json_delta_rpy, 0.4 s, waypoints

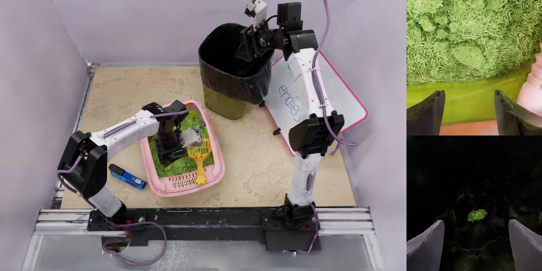R 516 -138 332, 59 65 -48, 74 -67 0, 59. L 207 138 97, -8 -13 -99, -95 -30 11, 51. Camera -163 1 946, 48 0 -88, 0 -100 0

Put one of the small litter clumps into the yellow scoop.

{"right": {"position": {"x": -20.6, "y": -6.6, "z": 14.3}, "rotation": {"roll": -0.3, "pitch": 0.5, "yaw": -0.2}}, "left": {"position": {"x": 0.1, "y": 0.0, "z": 0.0}, "rotation": {"roll": 0.0, "pitch": 0.1, "yaw": 0.1}, "grip": 0.56}}
